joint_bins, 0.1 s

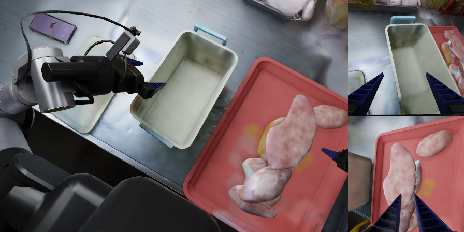R joints -31 -70 -5 -89 -92 91 -79, 422 -356 182, 35 41 -84, 7 -91 -42, 29. L joints -19 55 12 -145 67 88 50, 370 176 229, 61 -41 -68, -31 -91 28, 97. Camera 176 -3 914, 17 10 -98, 49 -87 0

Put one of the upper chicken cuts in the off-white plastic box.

126 128 134 145 118 127 120 5 107 122 112 137 129 131 116 234
